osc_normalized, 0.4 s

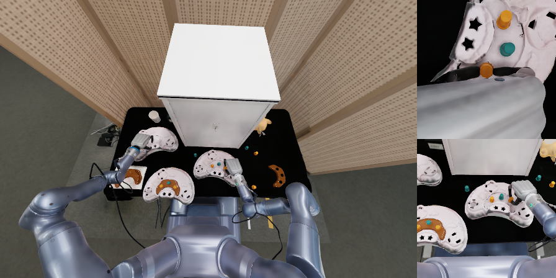R 352 -152 67, -5 34 -94, 99 15 0, 17, tips 6 102 105, -7 121 136, -14 88 86, -30 82 72, -47 87 67. L 495 348 106, -3 -20 -98, 100 3 -4, 33, tips -14 105 115, -4 132 140, 8 84 88, 24 83 75, 41 91 65. Camera 222 -24 901, 37 -1 -93, 0 -100 2

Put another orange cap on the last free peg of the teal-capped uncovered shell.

[0.002, 0.007, -0.018, 0.000, 0.000, 0.000, 1.00, 0.000, 0.000, 0.000, 0.000, 0.000, 0.000, 0.000, 0.000, 0.000, 0.000, 0.000, 0.000, 0.000, 0.000, 0.000, 0.013, 0.028, -0.043, -0.001, -0.003, 0.021, 0.16, 0.000, 0.000, 0.000, 0.000, 0.000, 0.000, 0.000, 0.000, 0.000, 0.000, 0.000, 0.000, 0.000, 0.000, 0.000]
